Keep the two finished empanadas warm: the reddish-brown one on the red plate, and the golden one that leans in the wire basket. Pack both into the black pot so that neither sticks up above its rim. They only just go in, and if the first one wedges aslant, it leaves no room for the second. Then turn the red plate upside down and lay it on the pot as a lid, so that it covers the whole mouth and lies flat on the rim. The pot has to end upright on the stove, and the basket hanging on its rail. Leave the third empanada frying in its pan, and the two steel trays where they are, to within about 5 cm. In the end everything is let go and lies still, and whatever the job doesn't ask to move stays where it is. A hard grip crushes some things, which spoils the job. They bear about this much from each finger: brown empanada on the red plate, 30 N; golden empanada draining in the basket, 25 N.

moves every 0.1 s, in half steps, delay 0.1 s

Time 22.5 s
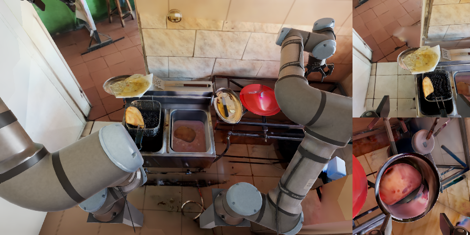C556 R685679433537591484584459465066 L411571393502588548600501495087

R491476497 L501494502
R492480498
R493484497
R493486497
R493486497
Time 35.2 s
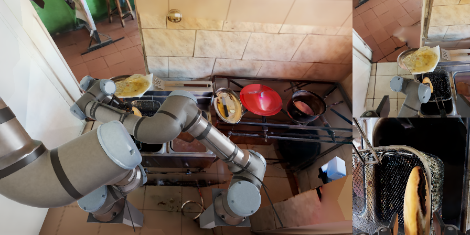C556 R427733412551586501414551499050 L412569393502588548600501495087

R498496501
R500498500
hold
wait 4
R500502500499500498478
R500502500500500500478
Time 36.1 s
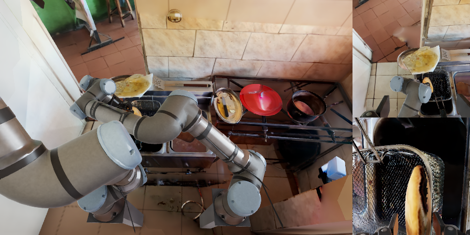C556 R428733412551586501414551499050 L412569393502588548600501495087

R500502500500500500478
R500504500
R500504500500500500486
R500504500
hold
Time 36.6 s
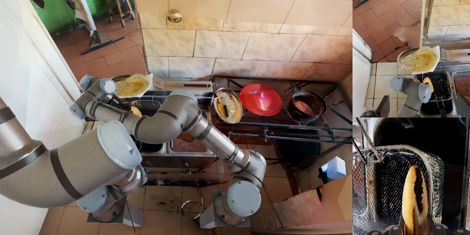C556 R427732412551586501414551499029 L412569393502588548600501495087

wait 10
R493478497
R485456496
R477430491
R470408489
R474392487499500503500
R478382486499500506500
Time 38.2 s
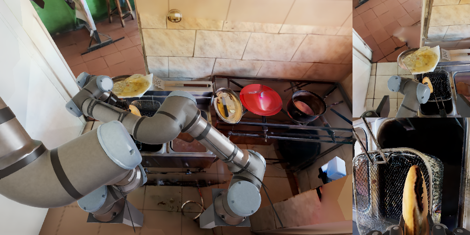C556 R425726412551586501414551499028 L412569393502588548600501495087

R493362483500500510500
R505346479499502513500
R517326479500502517500
R516360481500502514500
R524356481500500517500
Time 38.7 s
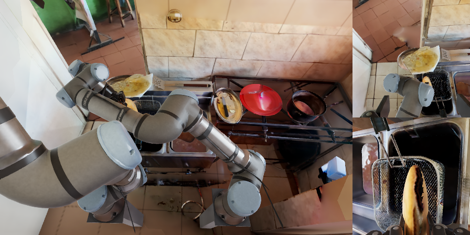C556 R424707409547588500412547499028 L412569393502588548600501495087

R528350481501500519500
R531336478499500520500
R533328477500502522500
R535326476500502522500
R531346478501502519500
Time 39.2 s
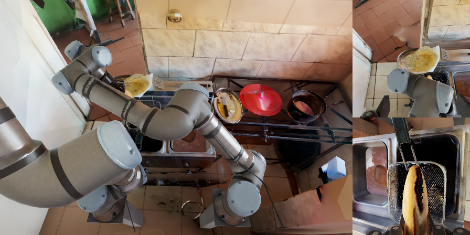C556 R428685406539592500408539499028 L412569393502588548600501495087

R526364482501502516500
R521404488501500512500
R514436493500500507500
R509460496
R505476497
